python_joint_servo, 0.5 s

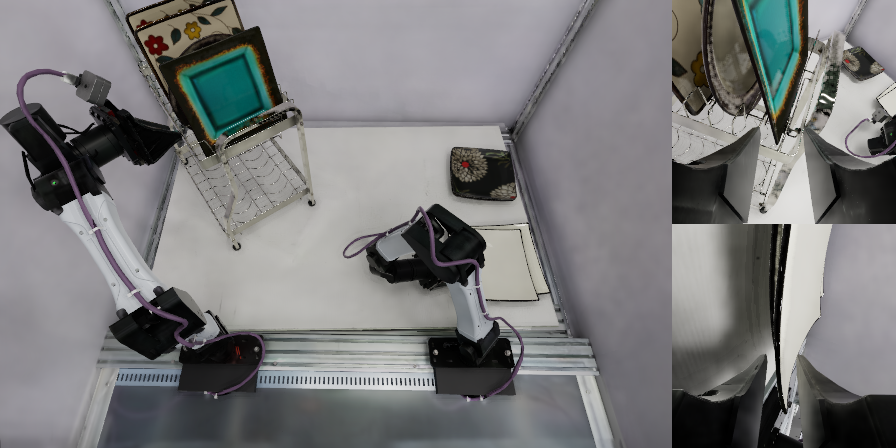R joints 45 121 54 -72 54 55, 190 -290 42, 26 -89 -38, 10 -36 93, 25. L joints 38 77 95 -35 76 5, 317 346 452, 77 -63 -11, -60 -77 20, 38. Camera -171 15 969, 49 1 -87, 2 -100 -1
right.servo_j([0.787, 2.109, 0.941, -1.256, 0.948, 0.958])
right.gripper.move(0.025)
left.servo_j([0.656, 1.341, 1.661, -0.612, 1.328, 0.083])
left.gripper.move(0.038)

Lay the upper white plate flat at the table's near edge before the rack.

right.servo_j([0.749, 2.030, 0.788, -0.987, 1.054, 0.769])
right.gripper.move(0.000)
